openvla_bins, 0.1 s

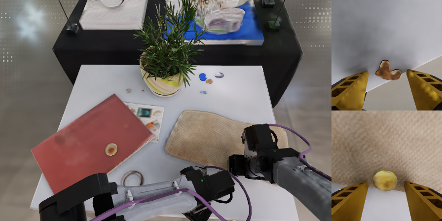R 259 190 699, 6 31 95, 99 7 -8, 67. L 68 294 656, 3 53 85, 78 53 -35, 76. Camera 728, -4 -51 -86

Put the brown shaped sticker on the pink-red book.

128 128 128 128 128 128 186 127 128 128 128 128 128 205
